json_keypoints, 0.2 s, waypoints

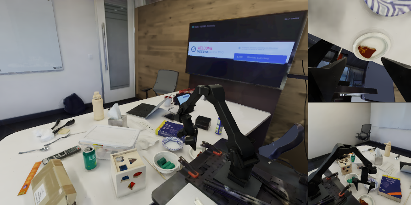R 294 -175 96, -37 -18 -91, 47 -88 -2, 86. Camera -87 566 659, 67 -65 -35, -68 -73 4
{"arm": {"points": [339.1, -153.1, 204.9, 269.5, -128.0, 96.7, 319.2, -221.2, 94.7]}}

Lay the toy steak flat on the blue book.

{"arm": {"points": [335.2, -181.2, 178.1, 257.9, -162.7, 73.7, 314.1, -252.5, 70.0]}}
